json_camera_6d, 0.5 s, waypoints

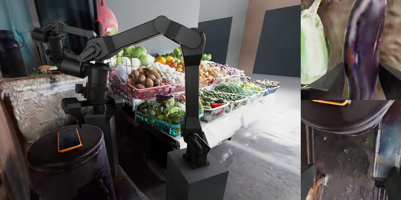R -192 77 494, -21 92 34, 74 -8 67, 86. L -541 -185 864, -22 75 63, 73 55 -40, 30. Camera 343, -1 -95 -32
{"right": {"position": [-0.192, 0.077, 0.494], "rotation": [-0.641, -0.390, 0.661, 0.739, -0.083, 0.668], "gripper": 0.086}, "left": {"position": [-0.541, -0.185, 0.864], "rotation": [0.649, -0.364, 0.668, 0.727, 0.555, -0.404], "gripper": 0.030}}

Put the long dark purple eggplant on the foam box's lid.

{"right": {"position": [-0.193, 0.077, 0.494], "rotation": [-0.641, -0.391, 0.660, 0.739, -0.082, 0.669], "gripper": 0.086}, "left": {"position": [-0.540, -0.188, 0.864], "rotation": [0.649, -0.365, 0.668, 0.727, 0.556, -0.402], "gripper": 0.050}}
